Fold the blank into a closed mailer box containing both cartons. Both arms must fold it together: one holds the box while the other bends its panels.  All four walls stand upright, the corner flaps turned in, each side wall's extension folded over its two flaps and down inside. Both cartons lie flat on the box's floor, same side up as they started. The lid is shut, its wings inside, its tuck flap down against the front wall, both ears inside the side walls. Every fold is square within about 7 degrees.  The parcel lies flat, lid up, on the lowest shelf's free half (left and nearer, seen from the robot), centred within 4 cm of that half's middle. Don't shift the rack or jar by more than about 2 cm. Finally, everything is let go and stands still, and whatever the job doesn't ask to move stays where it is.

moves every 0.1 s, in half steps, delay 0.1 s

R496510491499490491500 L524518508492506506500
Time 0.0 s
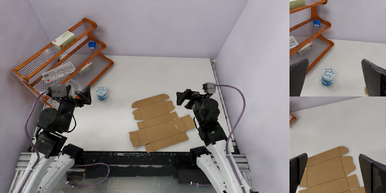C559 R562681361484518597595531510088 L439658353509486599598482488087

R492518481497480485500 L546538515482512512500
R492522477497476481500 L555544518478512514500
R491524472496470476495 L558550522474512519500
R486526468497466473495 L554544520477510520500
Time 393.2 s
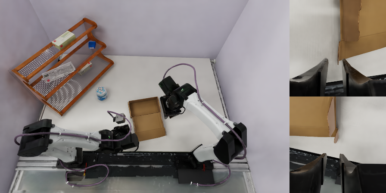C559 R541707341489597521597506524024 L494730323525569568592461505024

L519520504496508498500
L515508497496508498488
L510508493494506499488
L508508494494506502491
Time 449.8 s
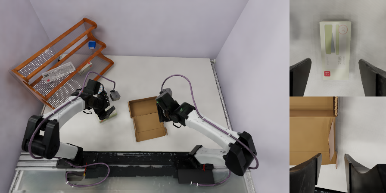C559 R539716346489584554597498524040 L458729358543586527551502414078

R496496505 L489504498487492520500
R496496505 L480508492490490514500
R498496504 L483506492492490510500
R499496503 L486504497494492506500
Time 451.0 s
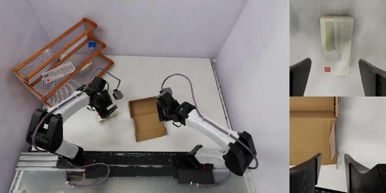C559 R538716346488584553597499524040 L457729358533592522553501416078

R498514508 L503510501502502499500
R495526518 L503520501501504497500
R495536525 L503528501501504497493
R492542524 L503534501501504497493
R492542520 L502536496499504496495
R495534511 L502528496501504497500
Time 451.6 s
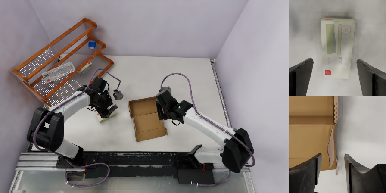C559 R538718350489584553597499523040 L457731359533592522554501416072

R495532511 L502524496502506496500
R498530508 L503524498501506494500
R498534508 L502526496499506496500
R500536507 L502526496499506496500
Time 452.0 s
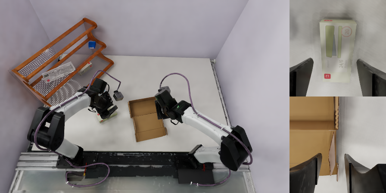C559 R537721352488583554597499523040 L457733359533591523554502416072

R500536507 L502526496499506496500
R499530506 L501522494499506496500
R499526503 L501518494499506496500
R502522499 L503516493499506496500
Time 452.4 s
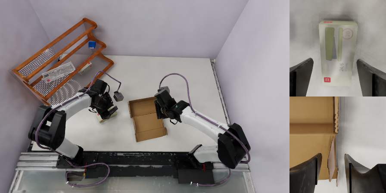C559 R537723353488583554597499523040 L458735359533591523553501415072

R502520496 L502514492499506496500
R504520495 L502514492499506496500
R504520495 L502512492498506497500
R504518495 L503504498
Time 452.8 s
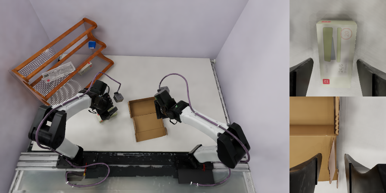C559 R537724353488583554597499524040 L457737358534591522552501415072

R501510497
hold
hold
R500500500500500500487 L499500498500500500489
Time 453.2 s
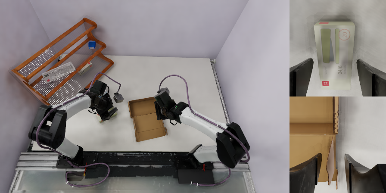C559 R537725353488584554597499524040 L458737358536591521551500414072

R500500500500500500487 L497500499500498500489
R502502499500500500490 L497500499500498500492
R502502499
hold
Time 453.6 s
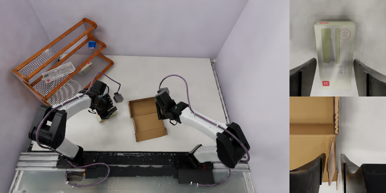C559 R537726353488583554597499524028 L458737359536591521551500414061

hold
R500498500500500500486 L500500500500500500491
R500498500500500500486 L500498500500500500491
R500498500500500500490 L500498500500500500493
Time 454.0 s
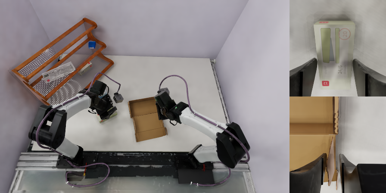C559 R537726353488584554597499524019 L458737358536591521551500414056

hold
hold
hold
R500498500500500500486 L500498500500500500492
R500498500500500500486 L500498500500500500492
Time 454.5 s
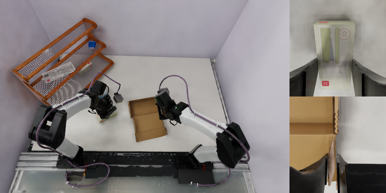C559 R537726353488584554597499524011 L458737358536591521551500414052

R500498500500500500493 L500498500500500500493
L500498500500500500493
L500500500500500500493
hold
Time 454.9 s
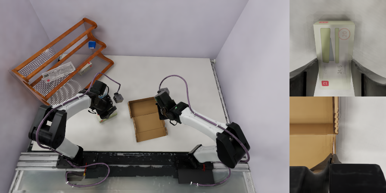C559 R537726353488584554597499524001 L458737358536591521551500414052

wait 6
R500498500500500500515
R500498500500502500515
R500498500500500500513
hold
hold
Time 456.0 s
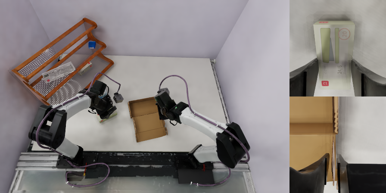C559 R537726353488584553597499524015 L458737358536591521551500414052

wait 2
R498498501500500500515
R498498501500500500515
R498498501500500500511
hold
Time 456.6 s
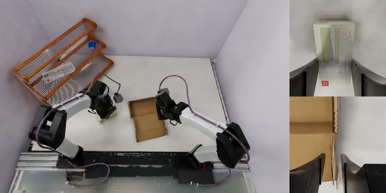C559 R537726353488584553597499524030 L458737358536591521551500414052

hold
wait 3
R503480486 L504478502
R506458472 L508456502
R506444470 L512436504
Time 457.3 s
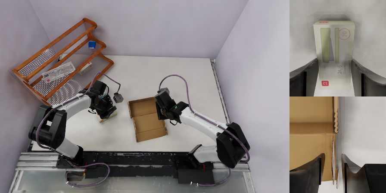C559 R537725352488584553597499524030 L458737358536591521551499414052

R508436473 L517418511
R504456495490500507494 L517412511
R503476515476498511494 L518414505
R495496539464494519490 L515420497
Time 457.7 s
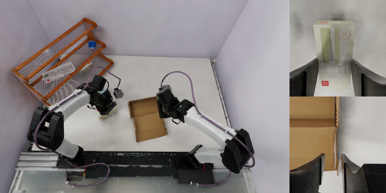C559 R537715351485583553597502524027 L459727360536591522551500414052

R492508556458490520494 L516420494
R479514559456484524489 L511442495
R471512558457478529493 L506460494
R475506531469480523495 L501478494
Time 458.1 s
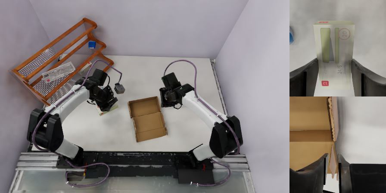C559 R538715363479590538597514521015 L461718361537591521550499414052

R478504524472482523495 L502484496
R479502516473484520500 L504482502
R479500526473486520500 L505482504506498501490
R488506518477490515500 L504482507507498500490
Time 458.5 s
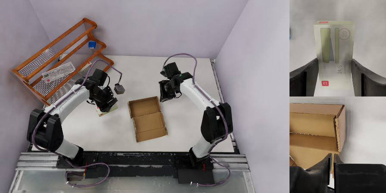C559 R535715372468591526594526523006 L461718359536591519551498414052

R489508502478488514494 L502486506506498501504
R489504498480488513494 L499492506
R487500506483490514500 L498498504501498502490
R490504507483492511500
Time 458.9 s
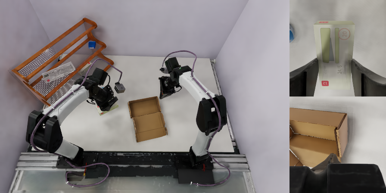C559 R534715376463591518592533523000 L461716360536591522551500414052

R491506501483494511500 L500504500500500500504
R492504498485494510500
R491502501485494510500 L500504500500500500490
R494502502485494510500
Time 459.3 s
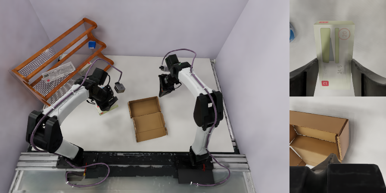C559 R533715379460591513590537523000 L461715360536591522552500414052

R495504496487494509500 L500504500500500500504
R495506489490496507500
R496504483492496506500 L500504500500500500490
R494502484494496506500
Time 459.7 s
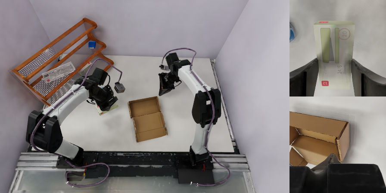C559 R533715381458590510589539522000 L461715360536591522552500414052

R493502486494496506500 L500504500500500500504
R494502487494496506500
R496504486493496504500
R498504489495498503500 L500504500500500500490
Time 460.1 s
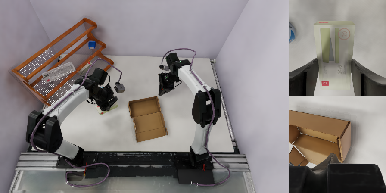C559 R533715380456590509588541523000 L461715360536591522552501414052

R500504493 L499504498
R501506494 L499504498498500501504
R502506496
R504506495 L499500498498500501490
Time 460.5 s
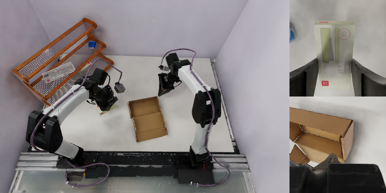C559 R532715379455589507588542523000 L461716360536591522552501414052

R503504498
L499500498498500501504
hold
L499500498498500501490
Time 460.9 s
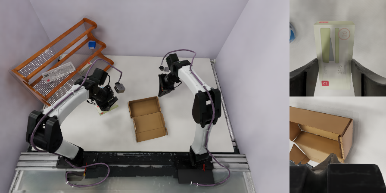C559 R533716379455589506588542523000 L461716360536591522552501414052

hold
R501514502 L501500497500500500504
R501526502
R502538503 L500500500499500498490
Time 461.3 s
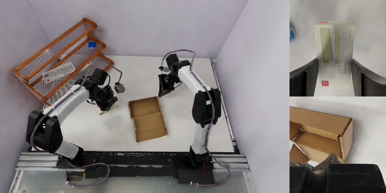C559 R533717378456589505588542522000 L461716360535591522552501414052

R501540512
R496532522507500500500 L500500500500500500504
R494526530508500502500
R492522534507500500500
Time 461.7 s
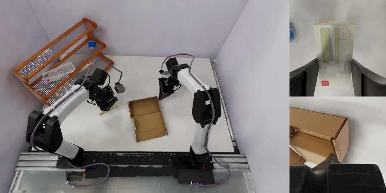C559 R533722377456590504588542521000 L461716360535591522552501414052

R493520533506500501500 L500500500500500500490
R492518532506500501500
R492512534508500502500 L500500500500500500504
R492502534511500502500
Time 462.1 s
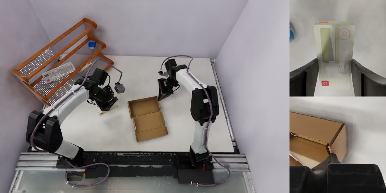C559 R533726378456590502588542520000 L461716360535591522552501414052

R492500534511500502500 L500500500500500500490
R491502537511500502500
R492502534508500502500 L500500500500500500504
R492502532508500502500
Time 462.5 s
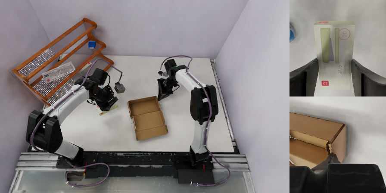C559 R533728379456590503588542521000 L461716360535591522552501414052

R493500529510500501500
R494496528511500502500 L500500500500500500490
R493494526511500502500
R494494523508500502500 L500500500500500500504
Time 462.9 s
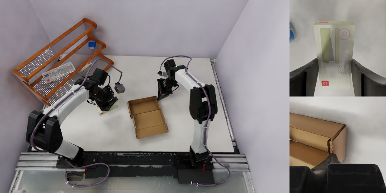C559 R532729380456590503588542521000 L461716360535591522552501414052

R496494522508500502500
R494494521508500502500 L500500500500500500490
R494494521508500502500
R496494519507500500500 L500500500500500500504
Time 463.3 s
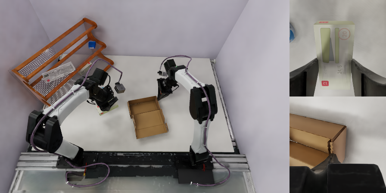C559 R532729381456590504588542521000 L461716360535591522552501414052

R497494517
R498496511 L500500500500500500490
R499500506
L500500500500500500504
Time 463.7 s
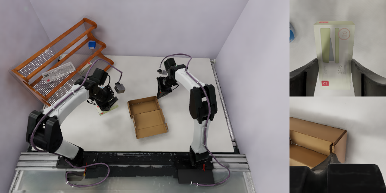C559 R532728383455589507588542522000 L461716360535591522552501414052

hold
hold
L500500500500500500490
hold
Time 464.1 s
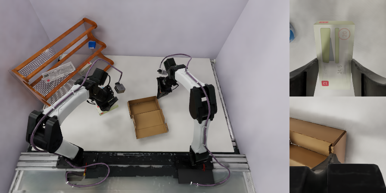C559 R532728383456589507588542522000 L461716360535591522552501414052

L500500500500500500504
hold
R499486498 L500500500500500500490
R499472498
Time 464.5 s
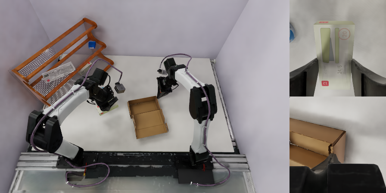C559 R532728384456590507588542522000 L461716360535591522552501414052

R520464494512490507500 L500500500500500500504
R541464485522482512500
R558462476533476517500 L500500500500500500490
R565450479543472522500
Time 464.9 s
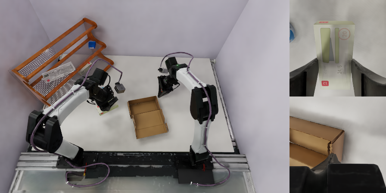C559 R535726384455589509587542527000 L461716360535591522552501414052

R552448487549470523500 L529500507500500500504
R536456488549470523500 L558498515
R522470486540472521500 L575498520500500500490
R517478479538472521500 L586492532
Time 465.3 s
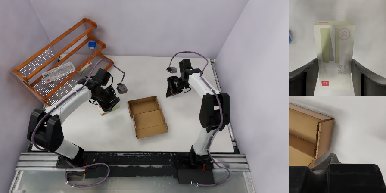C559 R545721381447582521580541544000 L466717359535592520550499413052

R518480476537472519500 L585490537505494497504
R516480473535476520500 L580488541508494497500
R514482467538474521500 L586490539508494497500
R510484460539474522500 L588490538506496498490
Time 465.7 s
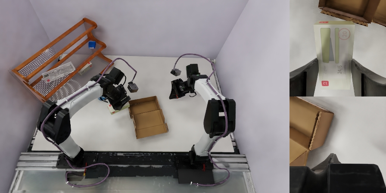C559 R549720378440575526573539557000 L478717362535592518549498413052

R506488462534476518500 L575492534506496498490
R505490456538474521500 L577494533506504498504
R505492453542472523500 L576498528506510498500
R508498440544470523500 L586498529506518498490
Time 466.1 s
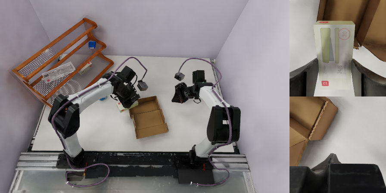C559 R552720372432567530565534568000 L490717366536592518548499412052

R508494437548468526500 L590502524504522499490
R505492439551466526500 L587504519503526501504
R504492437551466526500 L581504518504528502500
R497492452540472521500 L555502511503522501490
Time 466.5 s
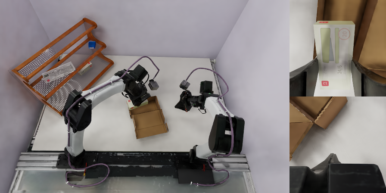C559 R557722364424556534554525580000 L504718369538591516539500408052

R492490452535474520500 L548500507501522502490
R490490452529476519500 L541500504500520500504
R491496446525478519500 L548498507500520500500
R491496446518480519500 L545502503502520499490
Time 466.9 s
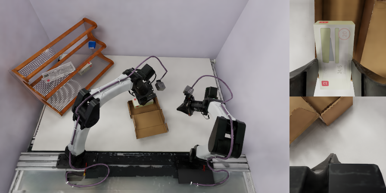C559 R559722360418546535545512589000 L512719372538592514532501405052

R487496448516482521500 L529502497499516498490
R486496449513484520500 L516500494499512498504
R487500451509486521500 L509496496499508498500
R486500449507488522500 L509494499501508497490
